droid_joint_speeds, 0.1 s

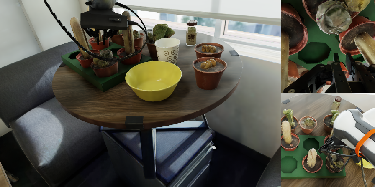R joints -19 11 16 -116 32 127 -77, 600 56 120, 9 47 -88, -81 55 21, 18. Camera 229 -578 379, 52 62 -59, 71 -70 -11

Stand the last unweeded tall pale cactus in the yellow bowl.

[0.13, 0.10, 0.07, 0.39, -0.12, -0.16, 0.38, 0.79]
